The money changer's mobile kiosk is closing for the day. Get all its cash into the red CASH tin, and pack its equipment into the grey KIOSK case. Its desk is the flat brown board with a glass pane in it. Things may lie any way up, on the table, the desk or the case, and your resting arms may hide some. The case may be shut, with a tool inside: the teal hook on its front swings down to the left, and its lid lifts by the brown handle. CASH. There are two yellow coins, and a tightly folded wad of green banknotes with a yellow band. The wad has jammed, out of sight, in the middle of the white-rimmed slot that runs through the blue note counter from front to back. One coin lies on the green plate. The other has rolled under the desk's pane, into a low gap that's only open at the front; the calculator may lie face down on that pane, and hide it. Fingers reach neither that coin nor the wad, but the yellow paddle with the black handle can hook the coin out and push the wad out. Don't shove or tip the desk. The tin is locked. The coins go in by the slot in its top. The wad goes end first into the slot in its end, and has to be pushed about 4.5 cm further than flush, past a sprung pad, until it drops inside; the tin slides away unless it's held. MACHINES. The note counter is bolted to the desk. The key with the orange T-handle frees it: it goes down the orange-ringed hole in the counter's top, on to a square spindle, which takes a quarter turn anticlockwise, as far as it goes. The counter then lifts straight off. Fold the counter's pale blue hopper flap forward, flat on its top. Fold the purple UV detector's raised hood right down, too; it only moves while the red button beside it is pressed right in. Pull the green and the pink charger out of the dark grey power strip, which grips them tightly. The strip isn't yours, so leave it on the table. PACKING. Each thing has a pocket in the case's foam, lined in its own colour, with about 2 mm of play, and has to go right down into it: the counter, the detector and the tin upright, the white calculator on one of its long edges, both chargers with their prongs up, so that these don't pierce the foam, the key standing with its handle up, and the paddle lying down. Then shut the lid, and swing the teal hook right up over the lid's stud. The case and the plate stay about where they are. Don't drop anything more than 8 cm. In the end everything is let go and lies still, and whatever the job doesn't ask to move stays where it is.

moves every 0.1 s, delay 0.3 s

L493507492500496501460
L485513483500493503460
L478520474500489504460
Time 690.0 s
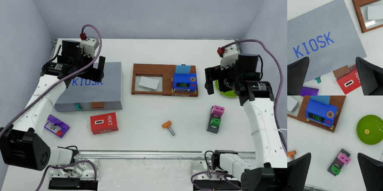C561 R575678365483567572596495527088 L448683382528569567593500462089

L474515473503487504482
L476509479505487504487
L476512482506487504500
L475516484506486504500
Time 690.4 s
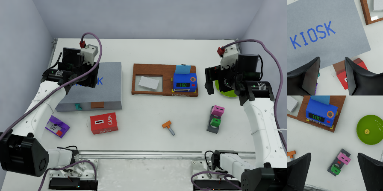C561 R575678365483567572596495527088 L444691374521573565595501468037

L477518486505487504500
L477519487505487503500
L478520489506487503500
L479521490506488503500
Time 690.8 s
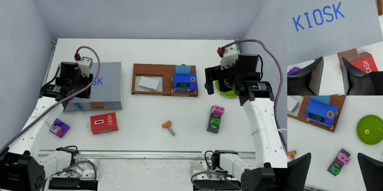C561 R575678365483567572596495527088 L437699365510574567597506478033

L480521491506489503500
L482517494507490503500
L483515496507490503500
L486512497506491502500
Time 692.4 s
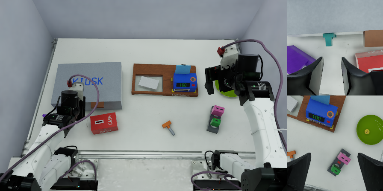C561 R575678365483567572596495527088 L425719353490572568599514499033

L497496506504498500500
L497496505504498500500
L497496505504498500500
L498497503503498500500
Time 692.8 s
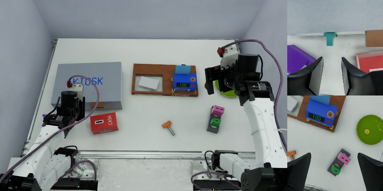C561 R575678365483567572596495527088 L425719353490572569599514499033

L499498502
hold
hold
hold
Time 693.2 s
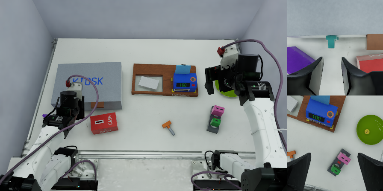C561 R575678364483567572596495527088 L424718354489569571599514502033

hold
L500504502
L499507505
L498509509
L498510512
L498511514
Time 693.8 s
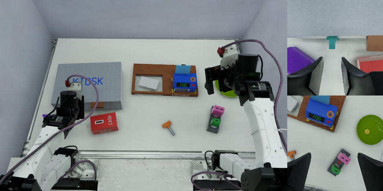C561 R575678364483567572596495527088 L424718354488569572599514503033

L500510515
L500508515501503500500
L501506515502503500500
L502503511502504500500
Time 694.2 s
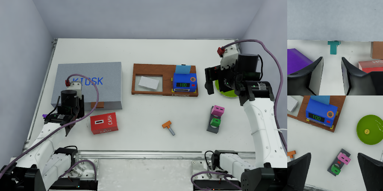C561 R575678364483567572596495527088 L422722357486570570599515505033

L503500508502504500500
L503499505502504499495
L503500503500503499495
L503501502500503499492
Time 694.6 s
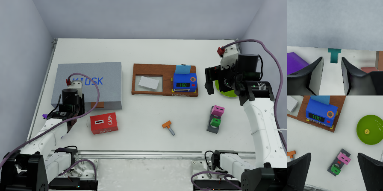C561 R575678364483567572596495527088 L422725360485570570599515506033

L504501501499503500492
L503500501499503500492
L503500501499502500492
L502500501500502500492
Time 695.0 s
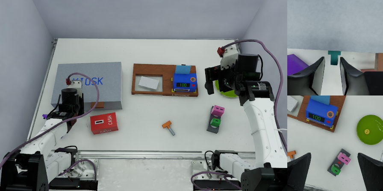C561 R575678364483567572596495527088 L422725361486569571599515505024

L501499501500501500492
L501498501501501500493
L500498501501500500495
L499498501501500500495
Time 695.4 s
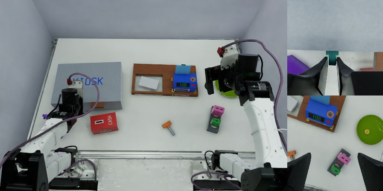C561 R575678364483567572596495527088 L423725360488570571599514502014

L499498501501500500495
L495499501501500500506
L490499500
L487501500
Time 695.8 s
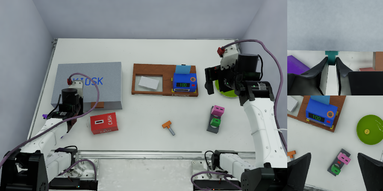C561 R575678364483567572596495527088 L423725360488570571599514502014

L484503500
L481505500500499504500
L479507500500499506500
L477509500500499507500
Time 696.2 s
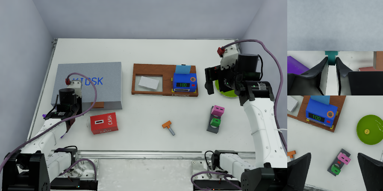C561 R575678364483567572596495527088 L422725360493570571600509501014

L475511500501498508500
L476512500501498508500
L477514499500499508506
L480516499499499507500
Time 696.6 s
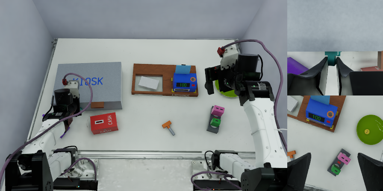C561 R575678364483567572596495527088 L420726361494570572600508501015

L483517499499499505500
L487517499500499504500
L490517499500499503500
L493518498
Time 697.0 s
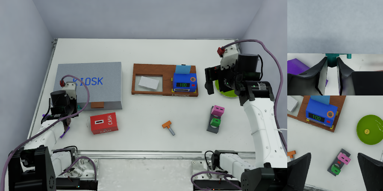C561 R575678364483567572596495527088 L415729361491569572599512502016

L495517498
L497513497
L498508497
L499505497
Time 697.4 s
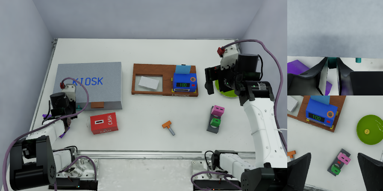C561 R575678364483567572596495527088 L412734361488569571599515502014

L499504497
L499504497499499499519
L500504497499499499519
L500504497499499499515
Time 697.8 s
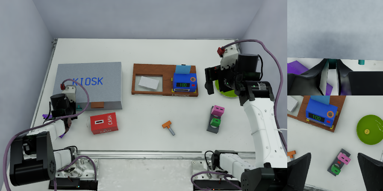C561 R575678364483567572596495527088 L412735361488569572599515502014

L501502498
hold
hold
hold
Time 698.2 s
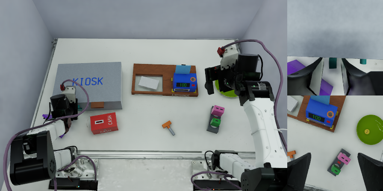C561 R575678364483567572596495527088 L412736360488569571599515502032

L504493496
L507486492
L511478487
L513474483
L513477481496500500500
L511479480495499500500
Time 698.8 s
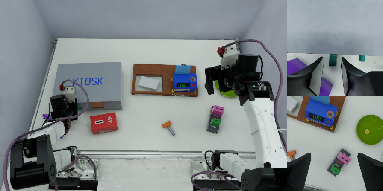C561 R575678364483567572596495527088 L413733360488567573599514503032

L506487484494499500500
L503495487494499500500
L500500492494499501500
L500499495496499501500
